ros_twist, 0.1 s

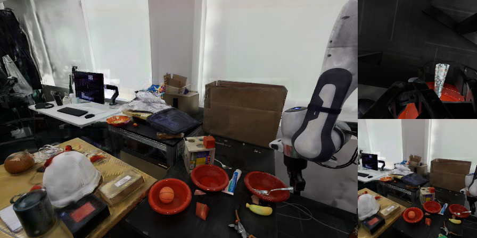R 376 -163 68, -21 -11 -97, -49 87 1, 44. Camera 325 528 564, 70 -62 -36, -66 -75 1

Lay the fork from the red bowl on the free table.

twist: {linear: {x: 0.000, y: 0.000, z: 0.000}, angular: {x: 0.00, y: 0.00, z: 0.00}}
gripper: {position: 0.044}
